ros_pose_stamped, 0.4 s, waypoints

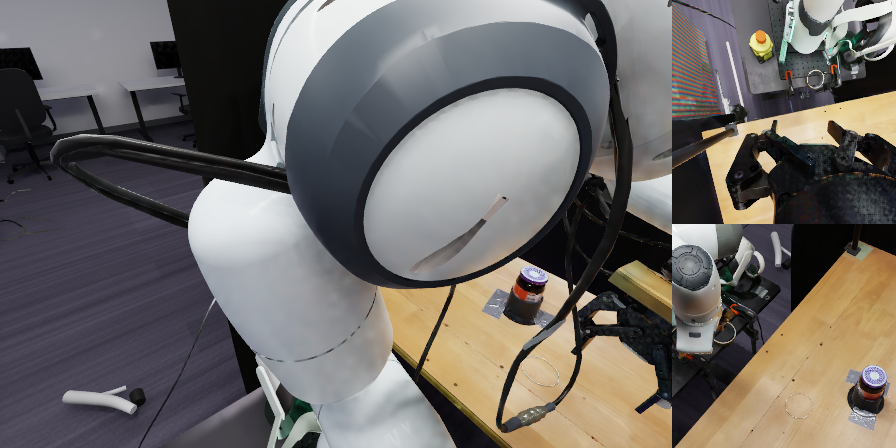R 330 -134 279, -28 14 -95, 13 99 10, 88. Camera -148 -168 722, 47 71 -53, 83 -55 0
pose: {position: {x: 0.3301, y: -0.1341, z: 0.2786}, orientation: {x: -0.055, y: -0.986, z: -0.061, w: 0.147}}
gripper: {position: 0.0880}

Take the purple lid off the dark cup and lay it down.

pose: {position: {x: 0.4752, y: -0.0274, z: 0.2487}, orientation: {x: -0.191, y: -0.977, z: -0.036, w: 0.085}}
